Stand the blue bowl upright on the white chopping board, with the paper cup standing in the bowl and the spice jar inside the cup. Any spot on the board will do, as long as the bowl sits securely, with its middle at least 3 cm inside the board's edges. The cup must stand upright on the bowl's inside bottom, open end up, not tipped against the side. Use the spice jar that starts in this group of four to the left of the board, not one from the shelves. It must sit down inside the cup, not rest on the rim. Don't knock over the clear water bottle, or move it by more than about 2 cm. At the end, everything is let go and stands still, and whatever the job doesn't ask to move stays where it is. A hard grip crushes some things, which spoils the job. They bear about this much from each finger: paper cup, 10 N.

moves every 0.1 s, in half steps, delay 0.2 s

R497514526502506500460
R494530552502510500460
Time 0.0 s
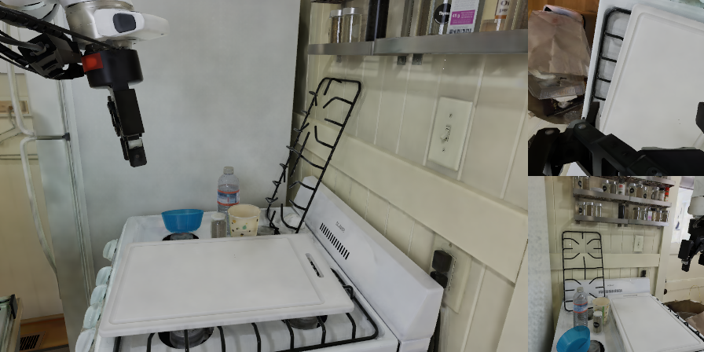C519 R453541380519598491457516589087e336474326

R492536562504512500460
R491546576506514502463
R491550582506516502473
R489552588508518502484
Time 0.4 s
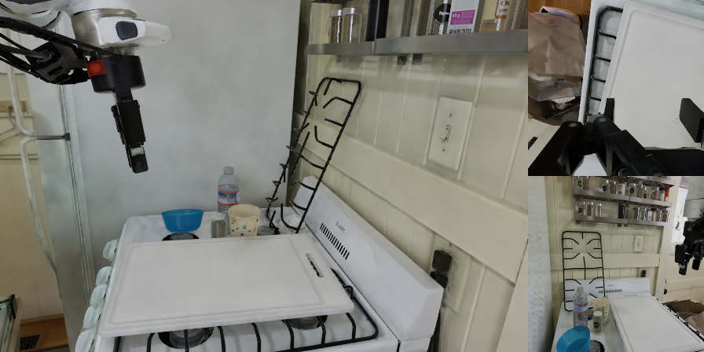C519 R452545387518598491460516590052e338473328

R490542572506514502494
R491542574506516502500
R491542578508518502500
R489546588508518502500
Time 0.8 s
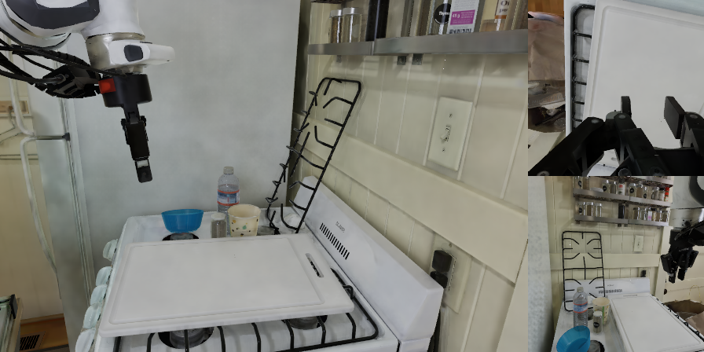C519 R451552397517598491466514593036e343469332

R493534574506514502500
R493536576506516504500
R493538582508518504500
R491544592508520504500
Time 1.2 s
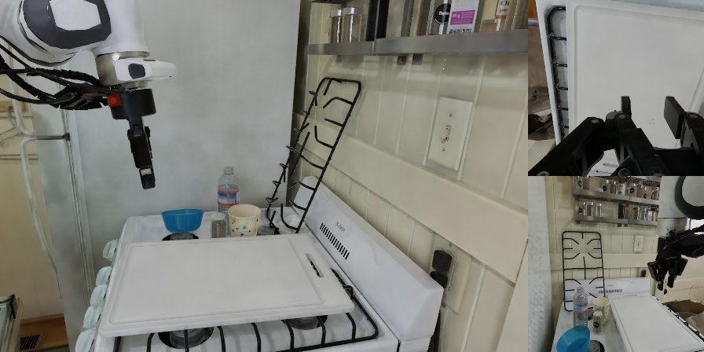C519 R450558407517598492473513595036e349466337

R493536576508516502500
R493538578506516504500
R493540580508516504500
R493544590508518504500
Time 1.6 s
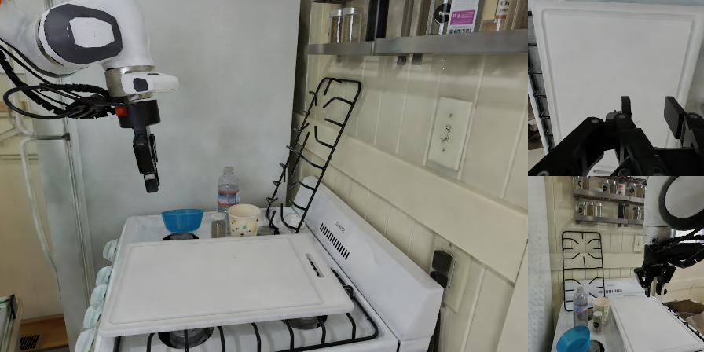C519 R448564417516598493480510597036e355464342

R494536572506516504500
R497538574506518504500
R499538578506518502500
R499544586506520502500
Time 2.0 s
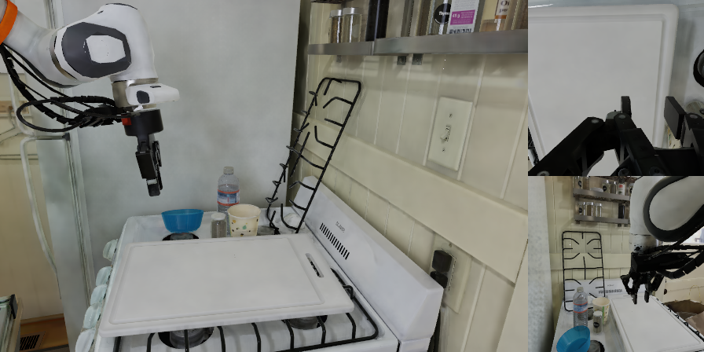C519 R446570428514599494486508599036e363462347

R500536570504516502500
R502538572504516502500
R505540576504516500500
R503544584504518500500
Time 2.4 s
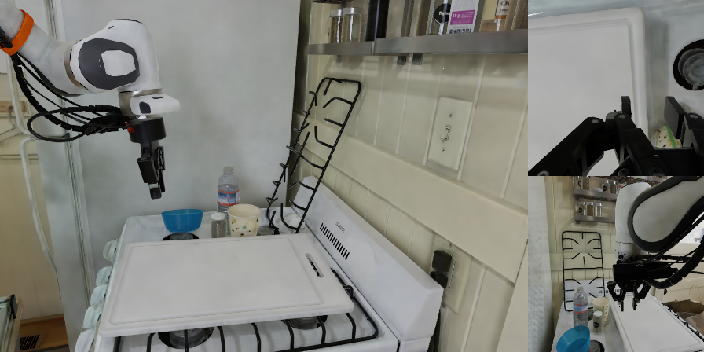C519 R444576438513599496494505600036e371461353

R502536570504514500500
R501540574506516502500
R503540576506516502500
R503542578506516502500
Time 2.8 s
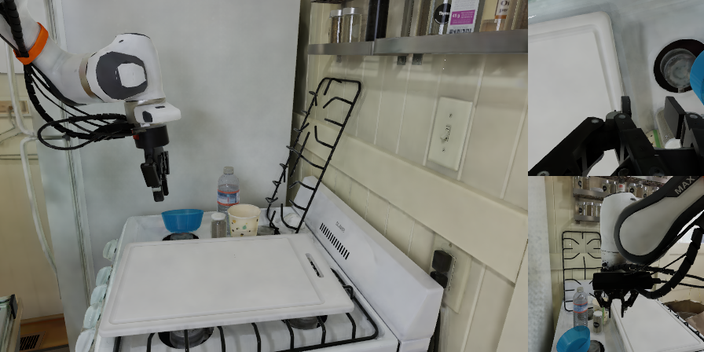C519 R443581448512599497501503600036e381462359

R500538572504516502500
R500534564504514502500
R500528556504512502500
R500522550504510502500
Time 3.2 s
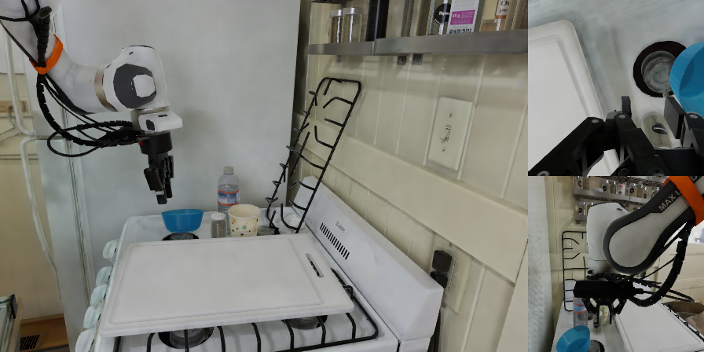C519 R443587457512599497507502600036e391463364

R497518542504508500500
R499514536504508500500
R499512530502506498500
R501510528502506498500
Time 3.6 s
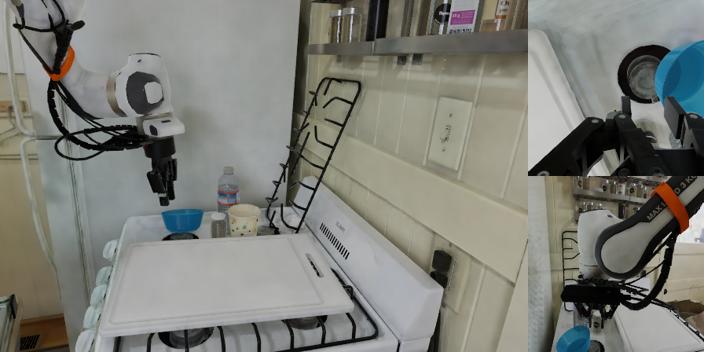C519 R443590463510599498511500599036e398466367

R501510526502506498500
R501510524502506498500
R503508518
R504504514
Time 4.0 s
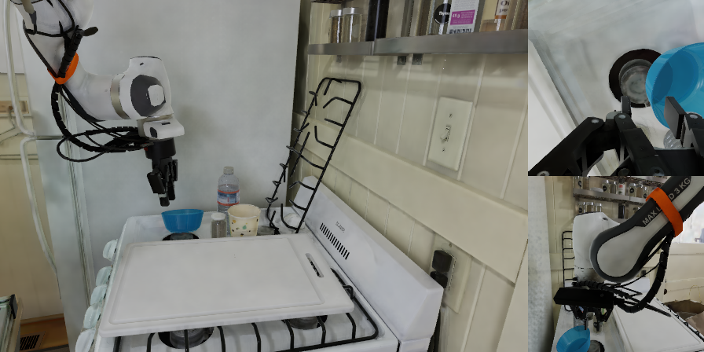C519 R442591466510599499513500599036e400467369

R506502510
R506500506
R506500506
R504500504
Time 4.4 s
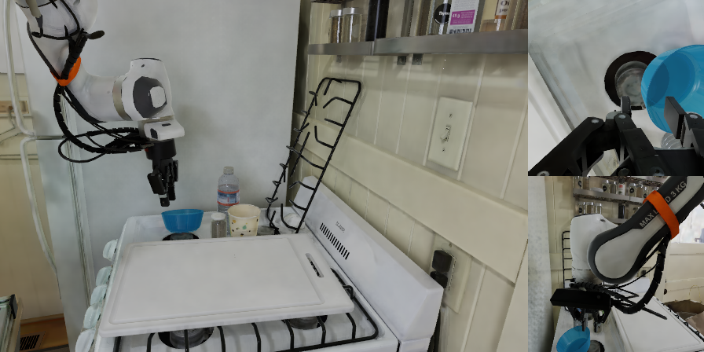C519 R442592467510599499513500599036e401468369

R502500504
hold
hold
hold
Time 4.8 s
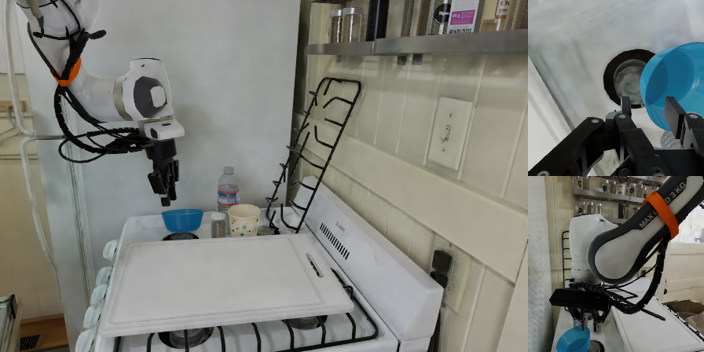C519 R442592467511599499514499599036e402468370

hold
hold
R504522502
R508542502
R506542502
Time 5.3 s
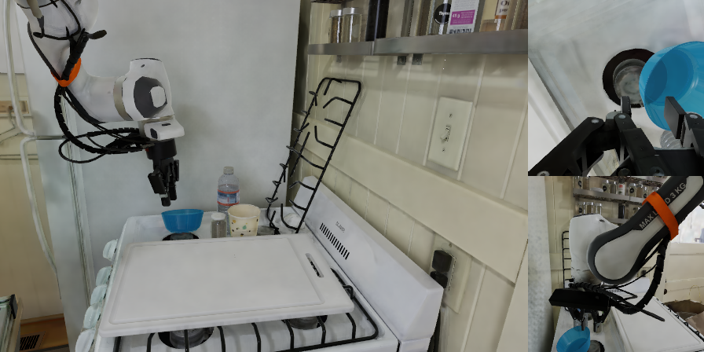C519 R443592467512599499514499599036e402468370

R506548502
R506544504
R506538504
R504532506
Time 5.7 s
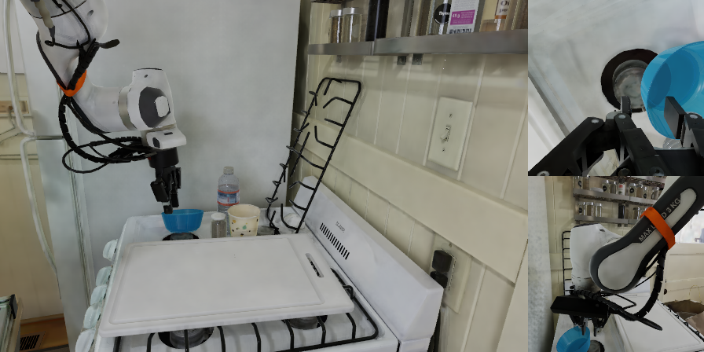C519 R444599467512599499514499599036e406470372

R504522506
R504518506
R504516504
R504516504
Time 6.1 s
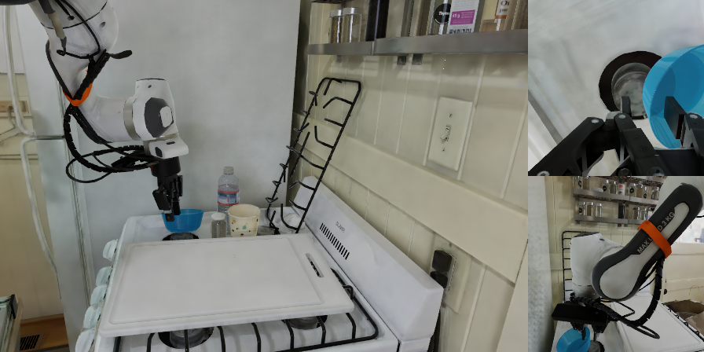C519 R445604468511599499514499599036e409472374

R502518502
R502516502
R502510502
R502504502
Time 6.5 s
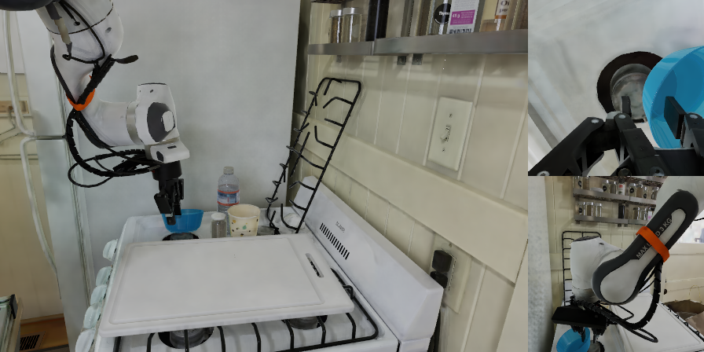C519 R445606468511599499514499599036e410473375

hold
hold
hold
hold
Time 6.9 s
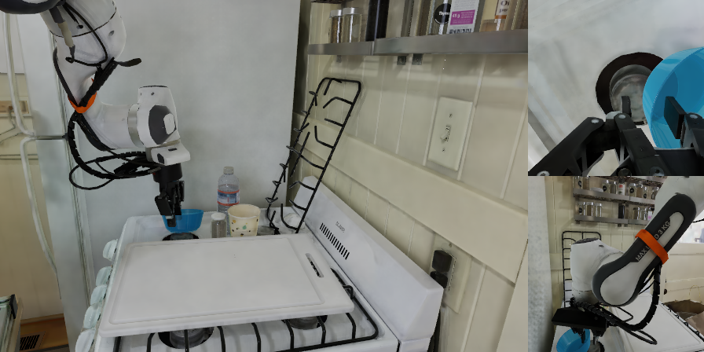C519 R445607468511599499514499599036e411474376

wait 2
R500500498500500500464
R500500498500500500464
R500500498500500500467
R500500498500500500478
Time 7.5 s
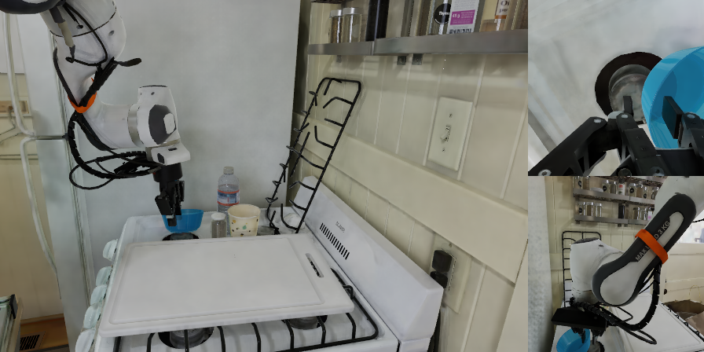C519 R445607468511599499514499599022e411474376

R500500498500500500488
hold
hold
hold
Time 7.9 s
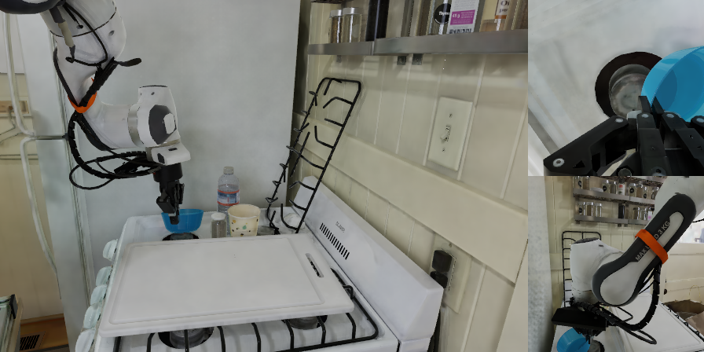C519 R445607468511599499515499599004e410473375

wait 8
R496474488
R491448476
R490414448506512500496
R489388422510524500496
R495392400512528498496
R500408390512528496496
R502428388512526496496
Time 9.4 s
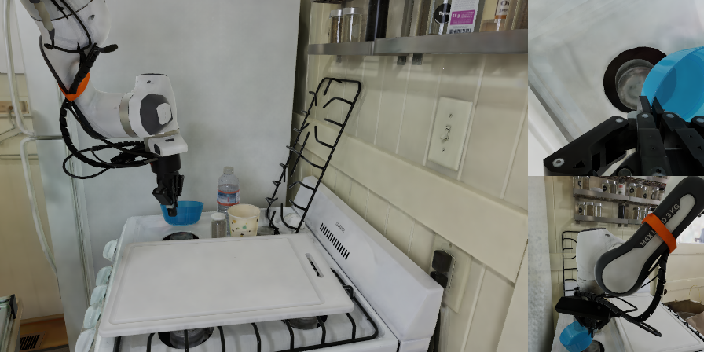C519 R445596463510599503525495597004e401468369

R504452388512524496496
R510466390512524496496
R514474389512524496496
R518484391512524496496
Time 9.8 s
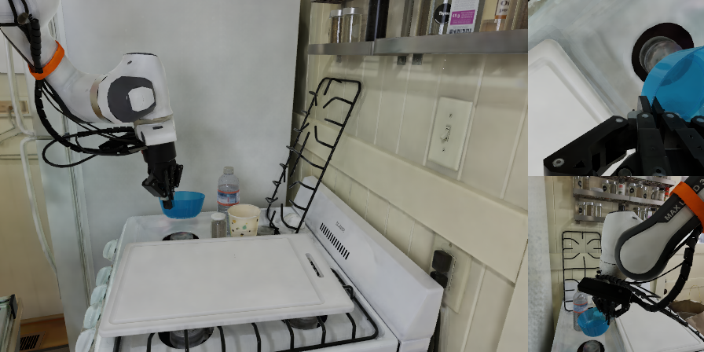C519 R447588448512599507540489591004e384462359

R520488395512524496496
R519494399512524496496
R519500401514524498496
R517506405514524498496
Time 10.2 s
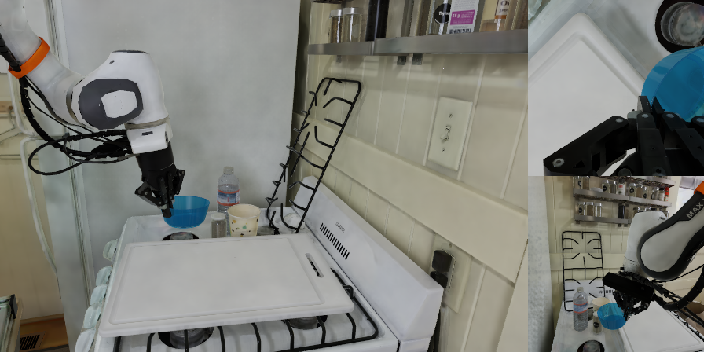C519 R451587433514598510553483583004e374461353

R515508413512522498496
R508504436510514498496
R502510454508510498496
R501514468506506498496
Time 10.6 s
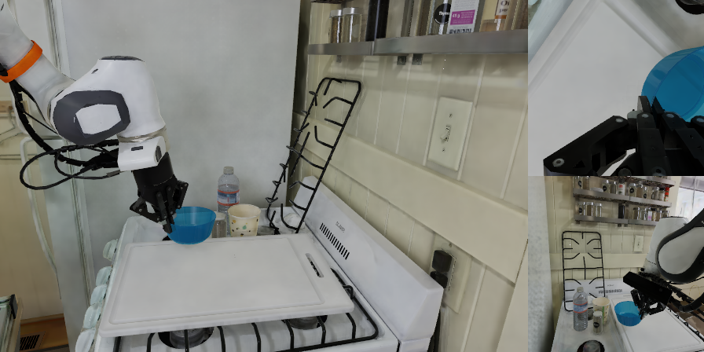C519 R455589419517598514564478574004e368461349

R499518476506504500496
R499518480506504500496
R499516484
R500512492
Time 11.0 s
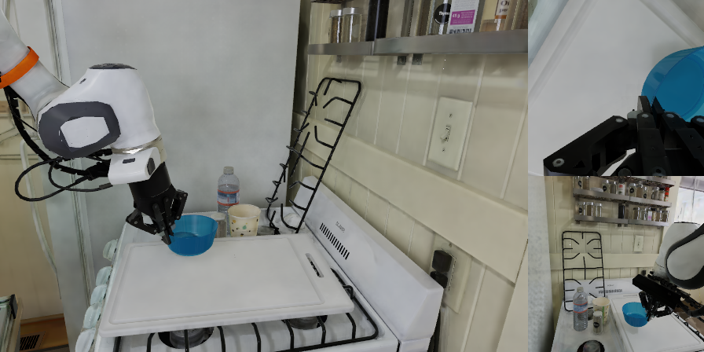C519 R455592413519597515568476570004e367461348

R498514500
R496516506
R496520510
R496522512
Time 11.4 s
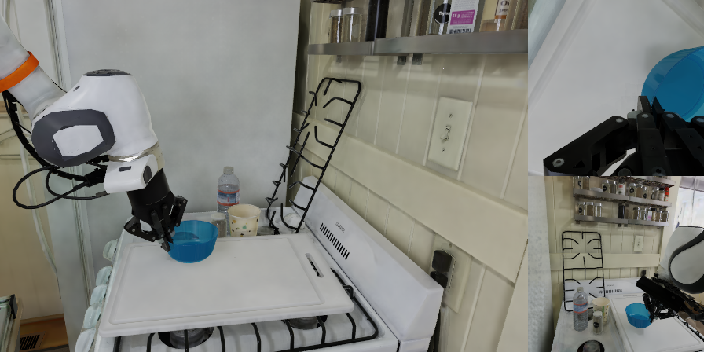C519 R456593411520597516569475568004e368461348

R496520512
R496514512
R494510512
R496504512
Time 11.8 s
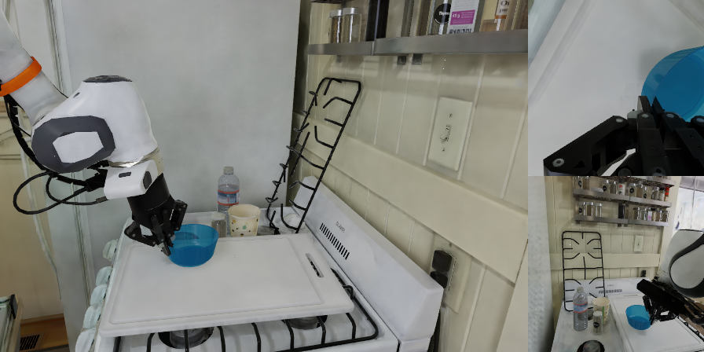C519 R456596411520597516569475568004e370461349

R496502512
R496502512
R496502512
R496502512
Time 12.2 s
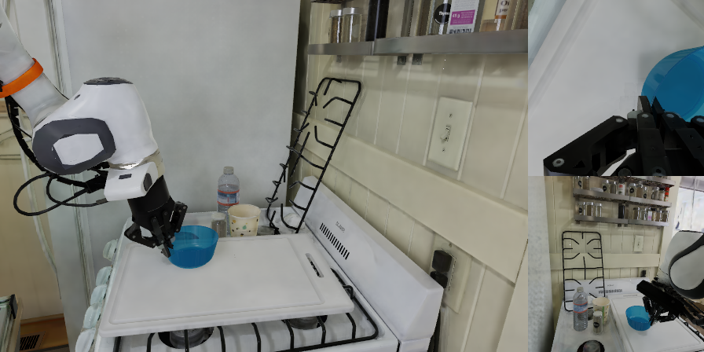C519 R456596411520597516569475568004e371461349

R498502510
R500500510
R500500506
R500500504
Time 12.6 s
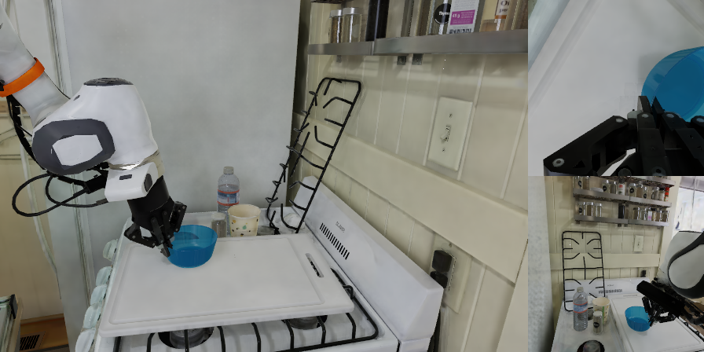C519 R455596412519597517567475569004e371461350

hold
hold
hold
hold
